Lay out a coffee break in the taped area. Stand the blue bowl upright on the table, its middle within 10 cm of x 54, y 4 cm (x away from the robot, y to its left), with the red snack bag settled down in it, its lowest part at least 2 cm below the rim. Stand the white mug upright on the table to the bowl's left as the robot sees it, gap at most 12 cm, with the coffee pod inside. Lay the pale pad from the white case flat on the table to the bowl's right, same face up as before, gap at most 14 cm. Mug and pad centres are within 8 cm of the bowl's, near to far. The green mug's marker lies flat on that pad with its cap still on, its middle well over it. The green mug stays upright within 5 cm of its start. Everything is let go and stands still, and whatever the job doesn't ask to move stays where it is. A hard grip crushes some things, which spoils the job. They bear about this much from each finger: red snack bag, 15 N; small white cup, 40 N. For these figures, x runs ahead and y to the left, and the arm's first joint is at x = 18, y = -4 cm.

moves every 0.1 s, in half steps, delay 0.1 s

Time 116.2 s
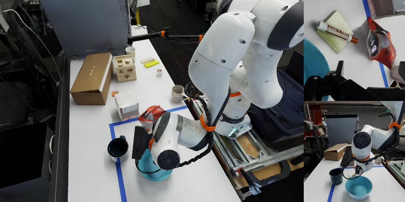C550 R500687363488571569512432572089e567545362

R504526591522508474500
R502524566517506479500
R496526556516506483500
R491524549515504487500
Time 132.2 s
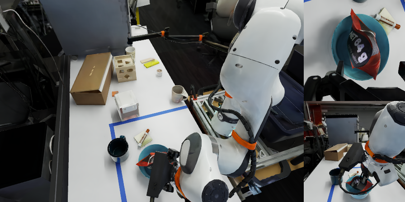C550 R511676315472584547523458588087e579542358

R513452579501518496480
R513478599499522494490
R511490607499524494500
R510496603497524493500
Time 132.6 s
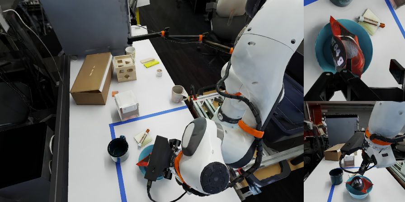C550 R511668325476584549533459585065e588538365

R509500598497524495500
R508504594495526497500
R507506588493526496500
R505508589492528498500
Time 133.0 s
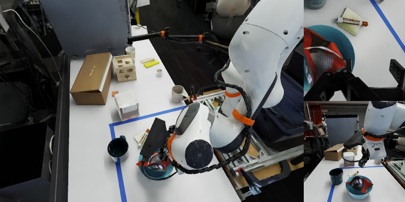C550 R512668341483584552543458580065e591537370

R505510589492530498500
R506512585492530500500
R506514585492534500500
R505514587491534502500
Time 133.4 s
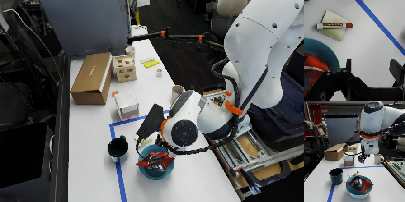C550 R512669355491585553554460574065e594536373

R504514585493534503500
R503516587493534503500
R501516586493534503500
R500516584493534505500
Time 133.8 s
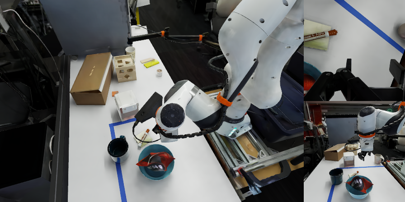C550 R513671369499586551566462565065e594536376

R497516585495532505500
R497516587495532505500
R496516589496532507500
R494516593496530507500
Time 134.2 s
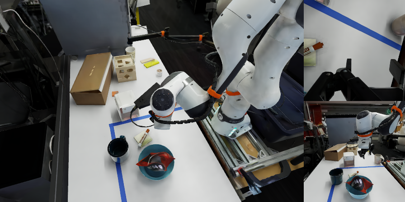C550 R513674382507587548577465554065e594536378

R493518595498530510500
R493518595498528508500
R493520595498528508500
R493522595498528508500
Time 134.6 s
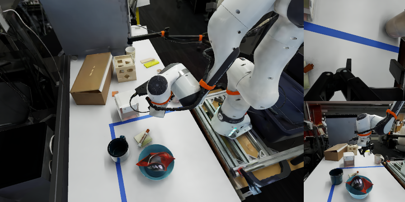C550 R514675396510589545585469542065e594536380

R491526596500526510500
R491528596500526510500
R491530596500524508500
R491530596500524508500
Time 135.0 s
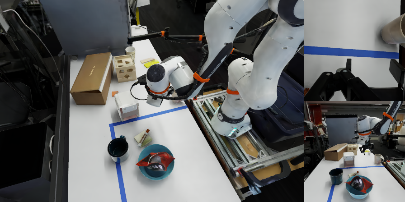C550 R514677409512590542592474530065e593536382

R490530598502522509500
R488530602502522509500
R485530603502522509500
R482528607502520509500
